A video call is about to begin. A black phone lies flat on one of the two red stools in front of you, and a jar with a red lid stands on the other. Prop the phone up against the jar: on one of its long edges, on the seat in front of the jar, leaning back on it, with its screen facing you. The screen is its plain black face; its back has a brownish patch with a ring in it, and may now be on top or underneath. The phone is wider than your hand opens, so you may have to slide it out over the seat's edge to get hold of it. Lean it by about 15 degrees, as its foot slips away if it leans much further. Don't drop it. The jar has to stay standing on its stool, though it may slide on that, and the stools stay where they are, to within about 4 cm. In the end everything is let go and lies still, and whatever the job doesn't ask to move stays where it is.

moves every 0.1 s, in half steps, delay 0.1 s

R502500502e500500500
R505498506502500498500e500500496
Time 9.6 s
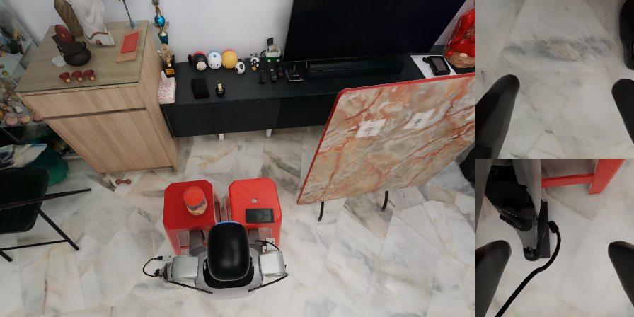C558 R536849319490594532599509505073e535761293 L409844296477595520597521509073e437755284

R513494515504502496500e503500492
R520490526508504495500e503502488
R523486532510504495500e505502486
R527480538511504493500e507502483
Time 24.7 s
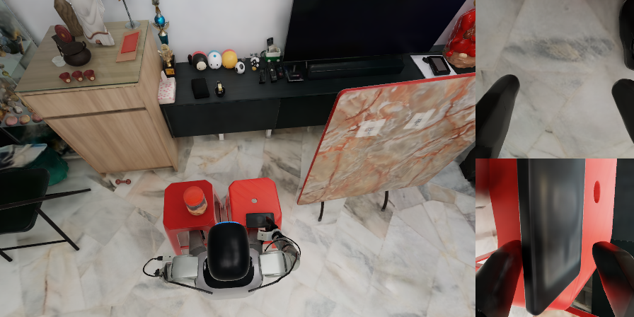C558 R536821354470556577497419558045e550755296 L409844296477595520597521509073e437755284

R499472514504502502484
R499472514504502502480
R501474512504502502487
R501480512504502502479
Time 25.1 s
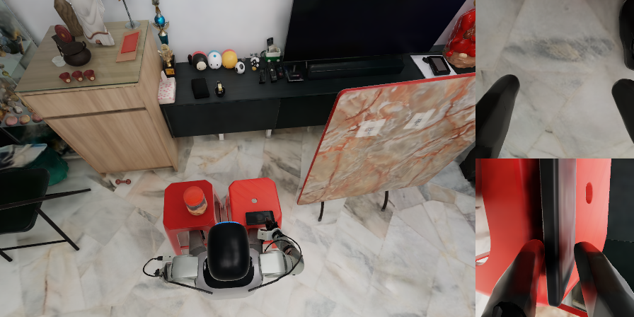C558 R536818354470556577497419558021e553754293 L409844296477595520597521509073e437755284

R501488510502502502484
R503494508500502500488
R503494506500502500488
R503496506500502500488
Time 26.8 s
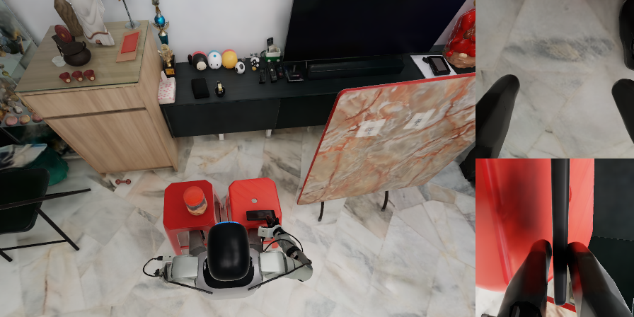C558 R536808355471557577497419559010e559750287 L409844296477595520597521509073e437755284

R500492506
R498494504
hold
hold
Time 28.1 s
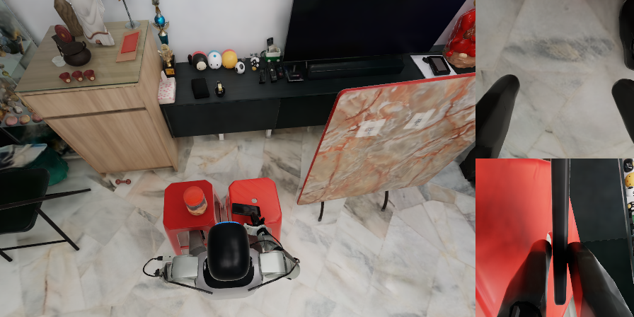C558 R513806359470539587523415547010e547758290 L409844296477595520597521509073e437755284

R345462485518506526490e412522515
R369460481517502517490e427512510
R411470483511498511490e451506506
R451484486506496502490e476502502
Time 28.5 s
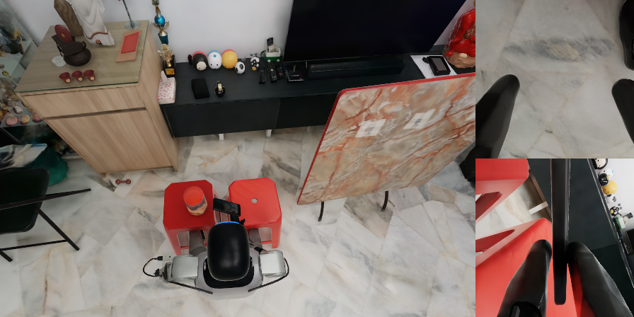C558 R491800359471526592538415536010e534762292 L409844296477595520597521509073e437755284

R473492488
R475494490502494502490
R475492492502494504490
R475494490502494504490
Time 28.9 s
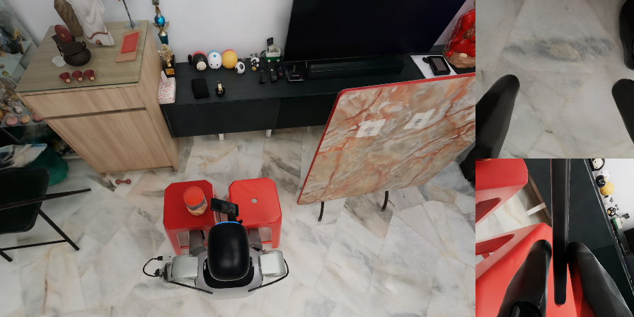C558 R488799358472525593539415534010e531762292 L409844296477595520597521509073e437755284

R475494492502494502490
R481494492500494502490
R488496495
R494496498
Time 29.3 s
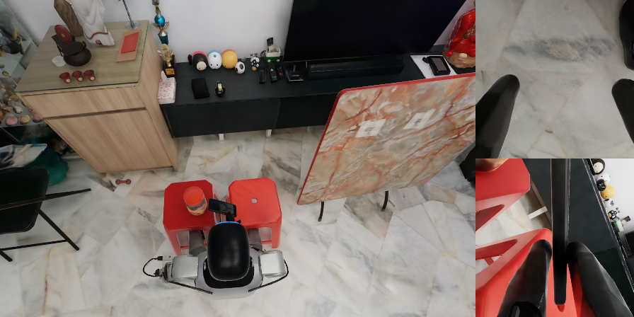C558 R485798358470524592540415535010e531762292 L409844296477595520597521509073e437755284

hold
hold
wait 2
L498500504e500500500
L495496512504498502500e500500498
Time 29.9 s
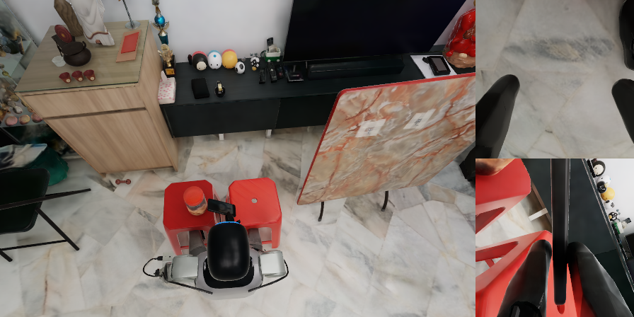C558 R485798357469524592539415535010e531762292 L409844296477595520597521509073e437755284

L490492523512496505500e500500496
L485488537518492505500e503502492
L482482553523490508500e503502486
L483476565527488508500e504504480
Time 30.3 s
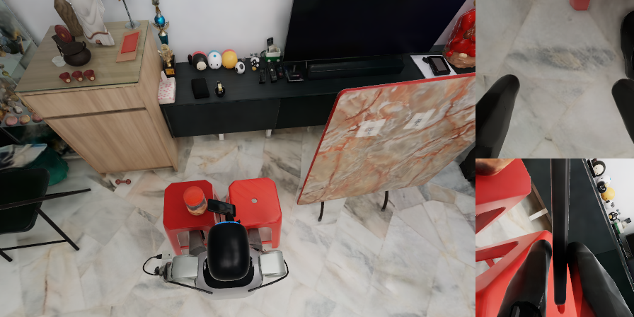C558 R485798357469524592539415536010e531762292 L407842301475593525597523513073e437755284

L484470573534484507500e504504478
L489462583538482503500e503502482
L495456588542480499500e503502482
L510450591545480496500e504502478
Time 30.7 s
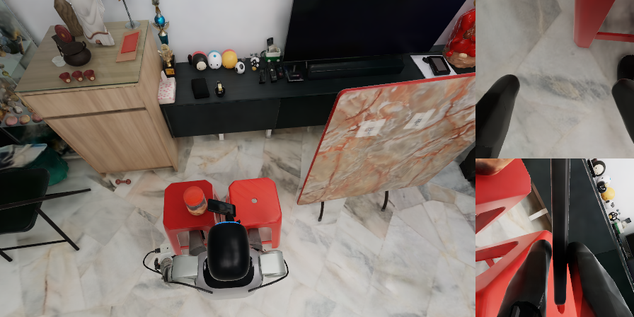C558 R485798357469524592539415536010e531762292 L405837313469586540594522526073e438755280

L520446594545480490500e506502478
L536442593546480482500e506502478
L547436590546480476500e506500478
L561434583545480470500e506500474
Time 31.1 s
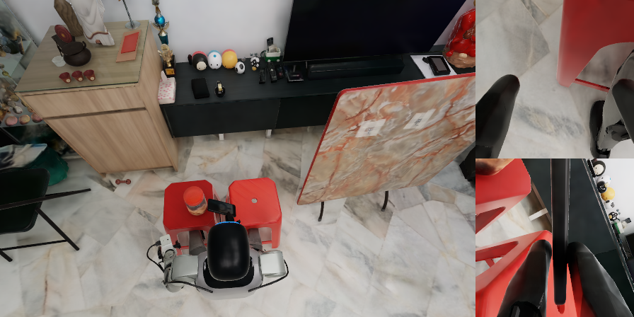C558 R485798357469524592539415536010e531762292 L409829328468575557591508541073e439755276

L574430580543482463500e508500477
L584428573542484457500e508500477
L593424566538486453500e508500477
L600422558534488449500e508498477
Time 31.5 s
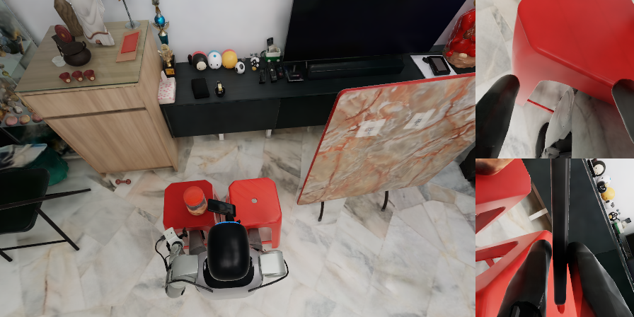C558 R485798357469524592539415536010e531762292 L421818340476566571584478549073e440755272

L606418549531492446500e510498479
L605418539529496446500e510498479
L604416533525498446500e508498481
L600418526520500448500e507498483
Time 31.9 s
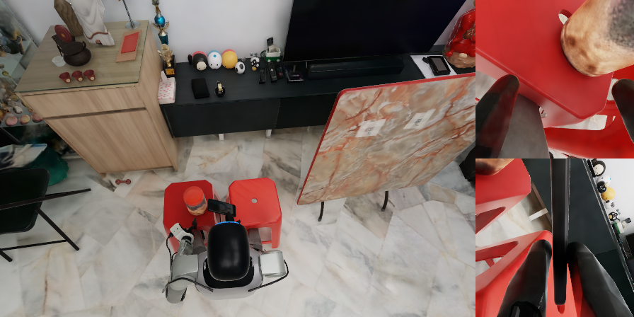C558 R485798357469524592539415536010e531762292 L439806346491559580570446547073e441755267

L595418518518502449500e507498485
L583424511516504455500e507498485
L574430508513504461500e507498487
L560438507511504467500e507498491
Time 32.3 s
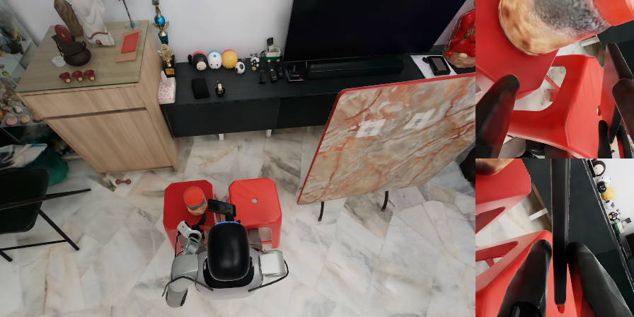C558 R485798357469524592539415536010e531762292 L454794349508552585553426541073e442754264

L546450504508504475500e505498492
L530464502505502482500e502500494
L516476503505500490500e502500498
L508484503504500496500
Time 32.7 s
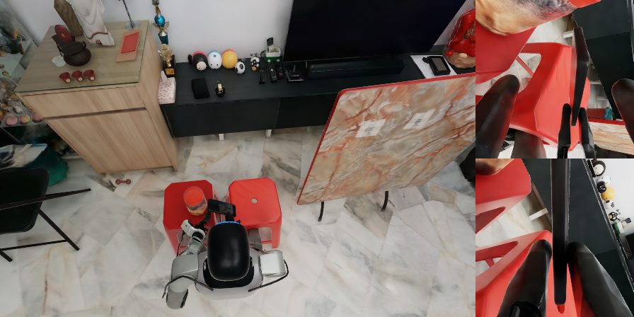C558 R485798357469524592539415536010e531762292 L461788349516548586543418538073e443754263

L502488504
L502488504
L500488504
L500488504
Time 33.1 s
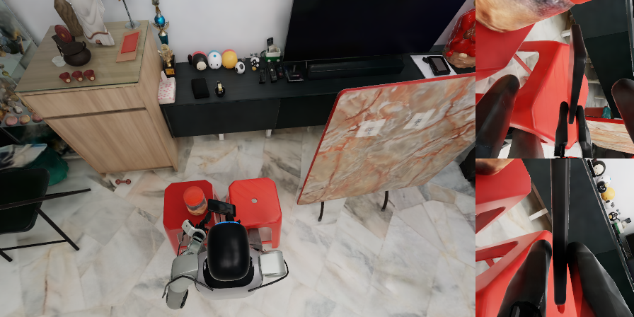C558 R485798357469524592539415536010e531762292 L461788349516548586542418538073e443754263

L500490504
L500494502
hold
hold
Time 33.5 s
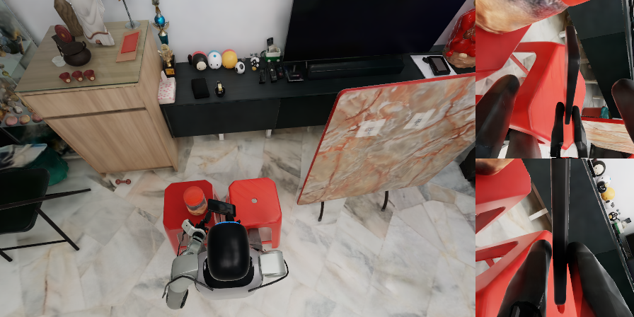C558 R485798357469524592539415536010e531762292 L461786349517547587542417537073e443754263

hold
hold
L505504510500500498488
L512506519500500498488
L514508523498500498494
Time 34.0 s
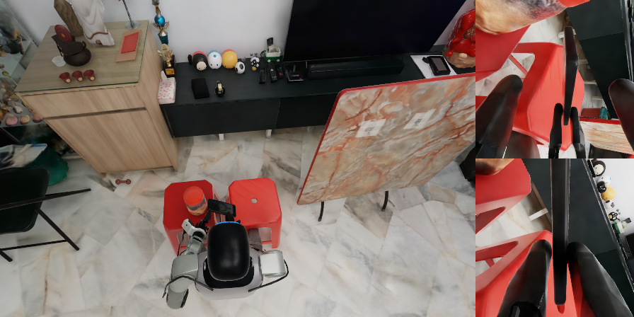C558 R485798357469524592539415536010e531762292 L462786350517546587541417536065e443754264

L514510519
L513512517498502502487
L513512517498502502487
L511512517500502502493
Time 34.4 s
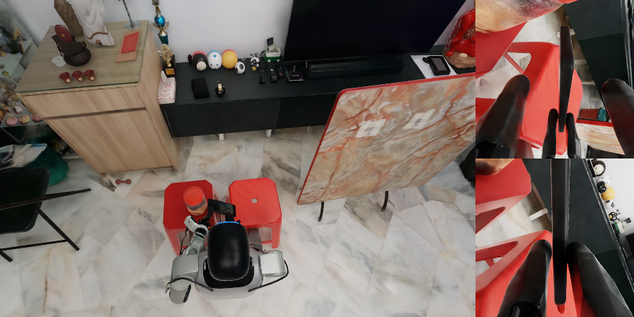C558 R485798357469524592539415536010e531762292 L464787354517547587540416537053e445756268

L509510515
L509508513
L509506513
L507504513
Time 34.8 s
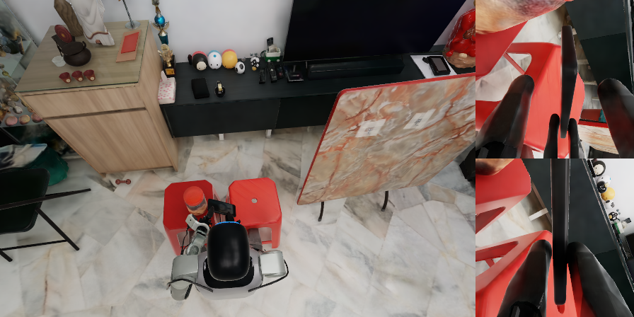C558 R485798357469524592539415536010e531762292 L465789356517547587541417537050e445757270

L507504511500502500487
L507504511500502500487
L507504511500502500494
L505504510
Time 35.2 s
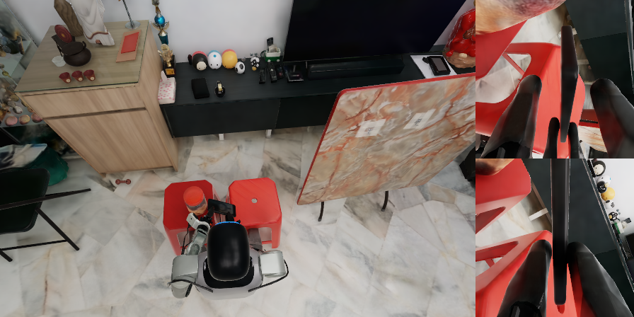C558 R485798357469524592539415536010e531762292 L465790358517547586541417538038e446757272

L505502510
L505502508
L505502508
L505502508
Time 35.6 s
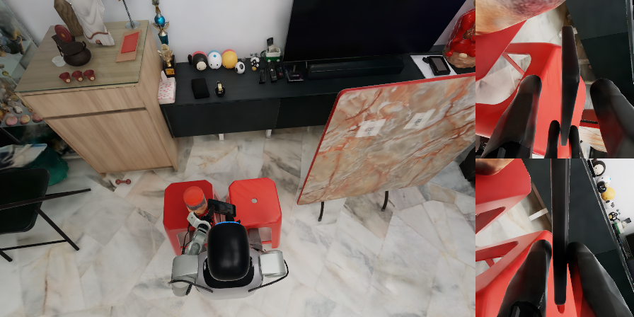C558 R485798357469524592539415536010e531762292 L466790359517548586541417538038e446757274

L503500510
L503500510
L503500510
L505502510
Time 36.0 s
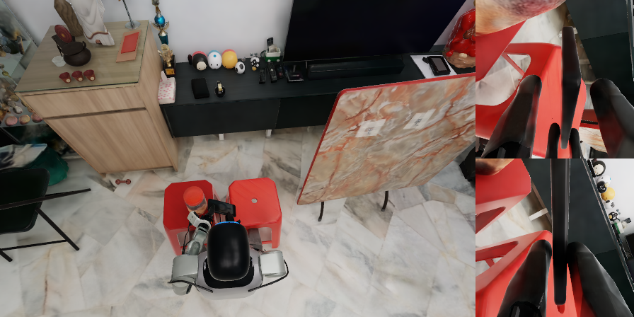C558 R485798357469524592539415536010e531762292 L466791360517548586542417538038e446758275

L503502510
L503502510
L503500508
L503498506502502500463
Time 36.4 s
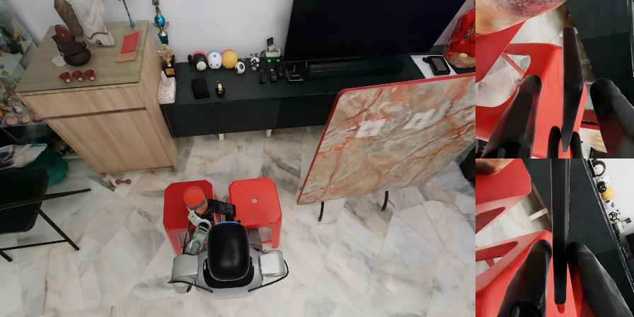C558 R485798357469524592539415536010e531762292 L466792361517548586541417538038e447758276

L504498504502502500463
L504496504502502500478
L504500502500500500489
L502500502500500500489
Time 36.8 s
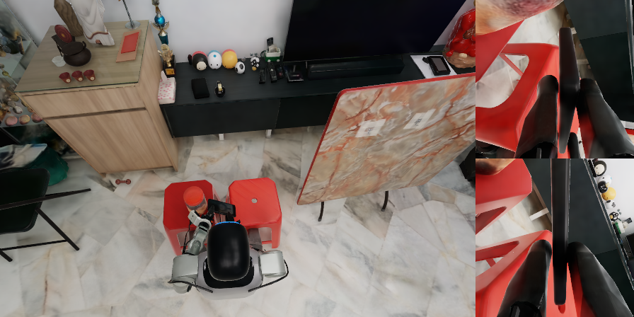C558 R485798357469525592539415536010e531762292 L466791361518547586541417537012e447758276

L500500502500500500489
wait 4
R498500500502500500523
R498500500502500500523
R498502500500500500517
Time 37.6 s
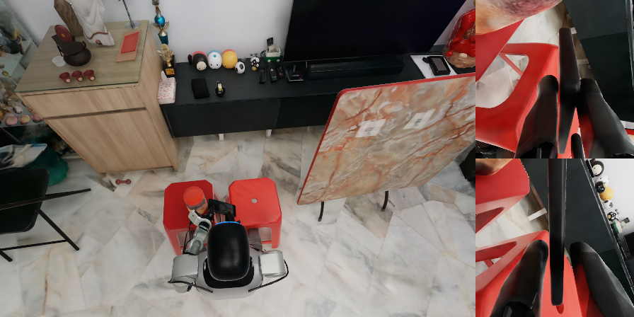C558 R485798357469523592540415535015e531762292 L467791362518547586541417537012e447758277

R500508498 L504492502
R500508498 L504492502
R502506498 L502494502
L502496502
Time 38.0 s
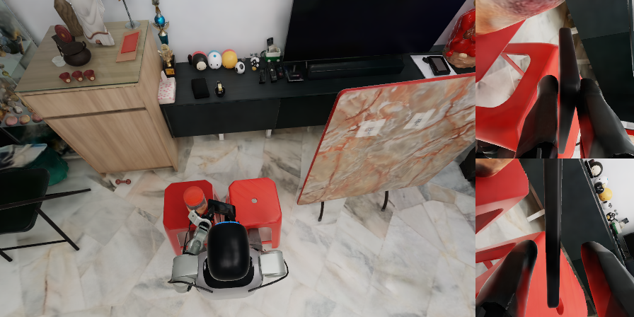C558 R485798357469523592540415534032e531762292 L467792362517548586541417538012e447758277

R509500491498500498515
R517496483500500500515
R522492478500500500508
R520490476
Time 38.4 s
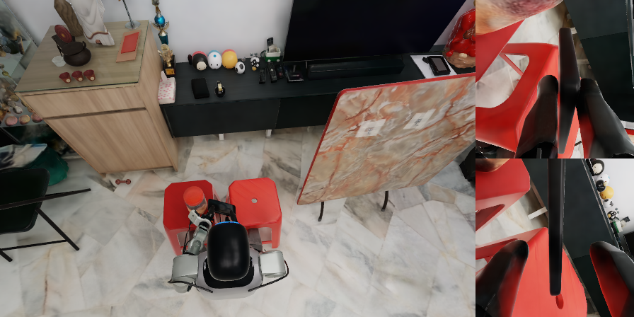C558 R486798356470524592539415535045e532762291 L467792362518547586541417537012e447758277

R520490476
R520492476
R522492476
R520492478
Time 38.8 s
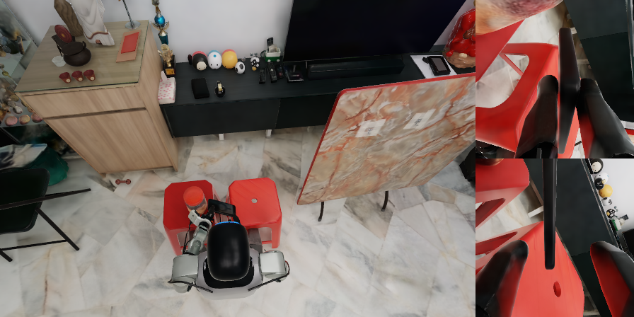C558 R491797351470524592539415535046e537762287 L467792362518547586541417537012e447758277

R524492482500500498505
R527492484500500498505
R527494486500500498500
R519496492498500496500 L499506490498500498490
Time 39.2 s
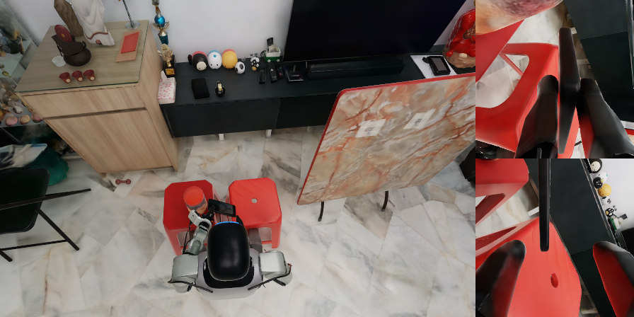C558 R495796348470524592539415535050e541761284 L467792362518547586541417537012e447758276

R514498497 L500512478494498496490
R514500499498500496500 L500516470493498493490
R514502497499500494500 L498516470493498493490
R516502499499502494500 L500516470493498493490
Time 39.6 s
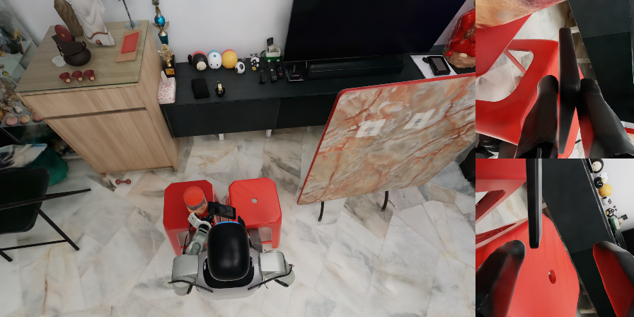C558 R496795348469525592537414536050e543760283 L466793358518549585539417540012e447758274

R514500499499502494500 L501516468491498493490
R516502499497502494500 L501518468491498493490
R516502499 L500518470491498493490
R518502499499502494505 L495518469488494495490
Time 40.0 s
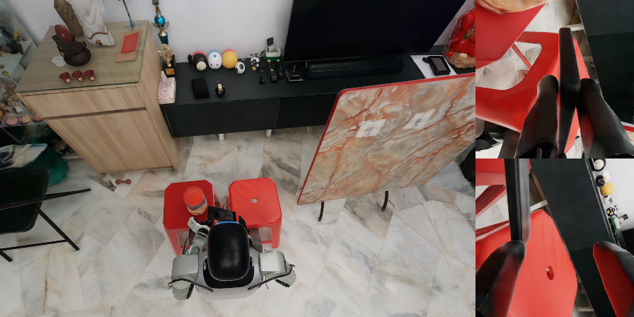C558 R498795348470527591534414537050e544759283 L466796353518552583535417544012e447757270

R520502500499502494505 L489514469488492495490
R520500502497502492500 L483514468486490495490
R520500502497502492500 L480514470486488495490
R520500502497502494500 L480514472486488495490
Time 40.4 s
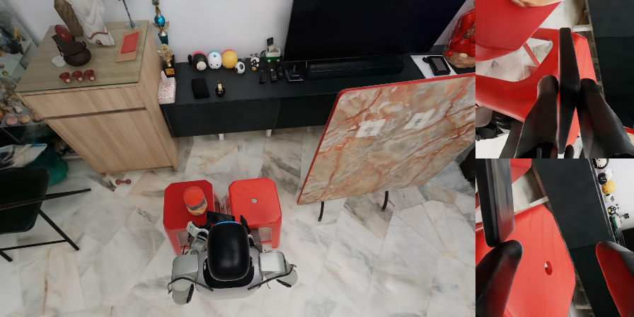C558 R499795348471529591532413538055e545759283 L465798349517556581531419550012e448756267

R524500504497502492500 L476510478484486497490
R526500504497502492500 L471506482482482499490
R526500504497502490500 L465506481482480501490
R524500504499502492500 L467506481482482501490
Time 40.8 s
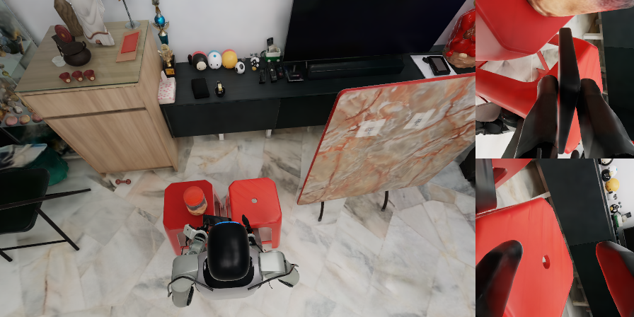C558 R502795348473533590528413540055e547758283 L460799346510563577525424560012e448756265

R526500504497502490505 L467508485480482498490
R530500504497502490505 L467508489476480494490
R532500505497502488500 L467510491476480494490
R534498507497502488500 L468510493473478488490
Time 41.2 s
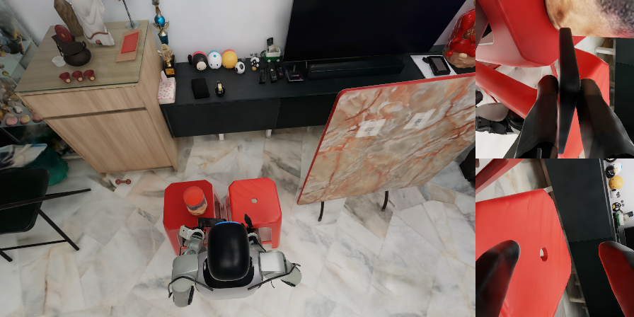C558 R506795349475536590523412542059e550757283 L454799344503572570517431570012e448756266

R538498507495502486500 L470512496469478481490
R532498507497502488500 L478510496477484484490
R531496509499502488505 L478516496473484482490
R533496509497502486505 L474520496469482481490e511508539
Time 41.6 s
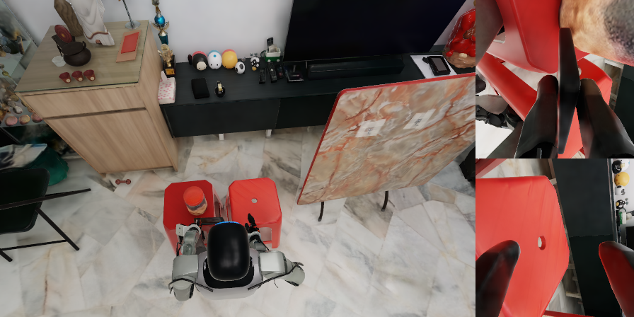C558 R510795349477540589517412544059e552756283 L451799345502579561505439579012e448757270

R529496508499502488500 L478516498475484484490e515508533
R529496508499502490500 L478518494475486486490
R531496509499502488500 L476518494473486486490
R531496509499502488500 L480516498475486484490
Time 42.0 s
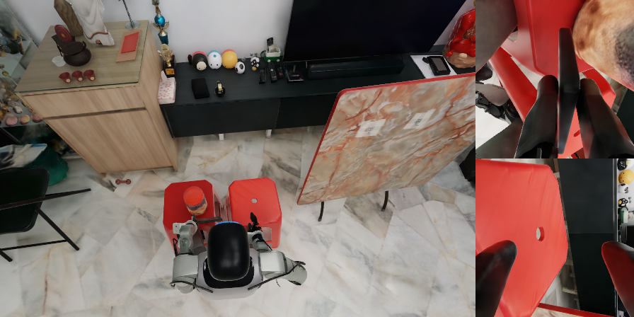C558 R514796350480544588511412546064e554754284 L446801347505587549490452587012e450758277

R529494510499502490505 L480516496475486484490e511502541
R529496508499502490505 L480516496475486486490e515500541
R527494508499502490500 L480514496477488486490
R525496508499502490500 L477516490477490490490
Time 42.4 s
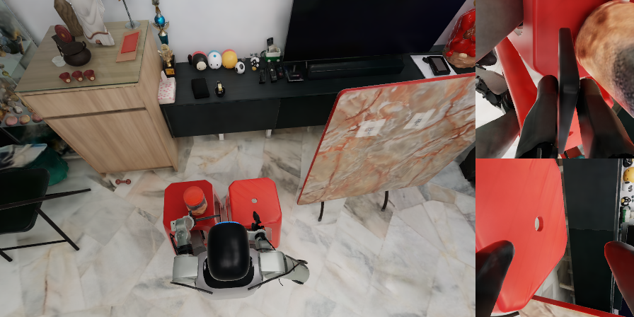C558 R518796351482546587506413548068e556753285 L444802348510592539478464591012e450758285

R525494508499502490500 L487514493481492488490
R523496508501502492500 L490512495483492489490e507496533
R523494508501502492500 L490510497485492491490e511494533
R523494508501502492500 L488510495485494493490
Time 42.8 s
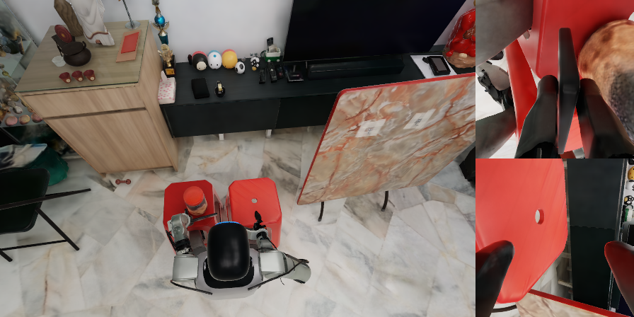C558 R520796351484549586502413550068e557752286 L441804349514594531471474592012e450758290

R523494508501502492500 L485510491484494495490
R521494508500502494500 L493508493487496493490
R519494510500502494500 L494506498488498495490
R517494507502502494500 L496504498490498495490e506494523
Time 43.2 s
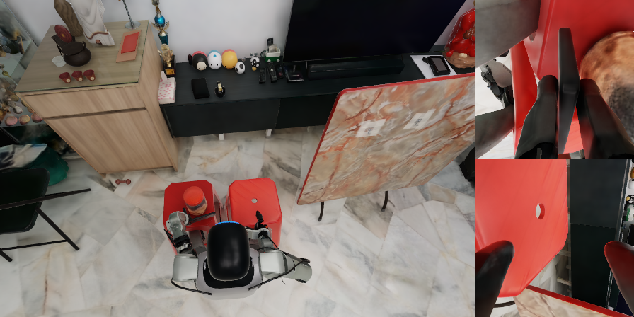C558 R522796351486550585500414551068e558751286 L439805349515595526467480592012e450757294

R517494507502502494500 L496504498491498493490e508494523
R517494507502502494500 L494506496490498495490
R518496505500502494500 L493506493490498497490
R517496507 L494504496490500497490
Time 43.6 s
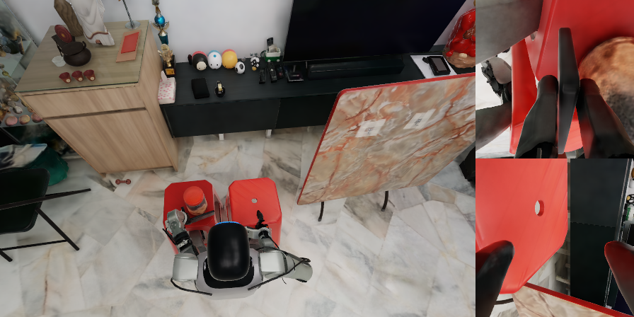C558 R523796352487551585498414551068e559751286 L438805349518596523462485592012e451756298

R517494507500502494505 L494502500490500495490
R517494507500502494505 L494502500490498495490
R520494506500502494500 L498504498490498495490
R518494505502502494500 L498502498492498495490
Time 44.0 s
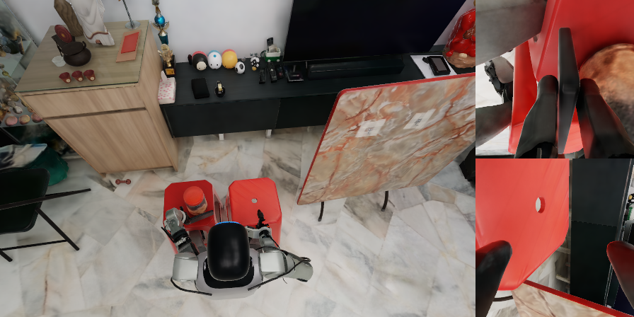C558 R524796352488552585497415552072e559750287 L437806349519596519460490591012e449754300

R517494507 L498502500492500495490e500490520
R517496507502502494500 L496500500492498495490e500490522
R517496507 L496502498492500495490
R517496507 L499504494492502497490
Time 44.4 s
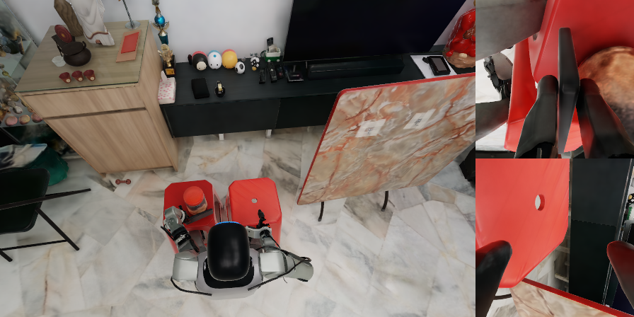C558 R525795352488552585495415552072e559750287 L436806350521596517458493590012e449753303

R516496505 L500500498494504500490
R514496505
R514496505
R512496505
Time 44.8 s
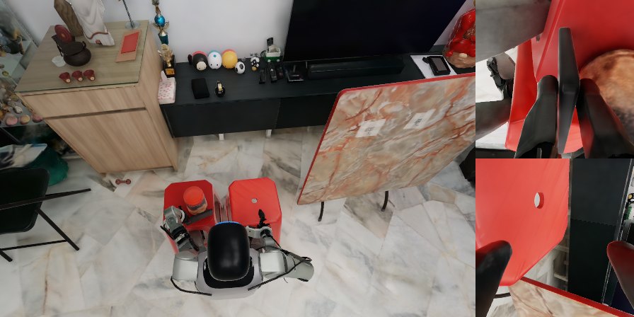C558 R526795352489552585495414551072e560749287 L436806350522596515458495590012e449753303

R508498503
R504500500
hold
hold
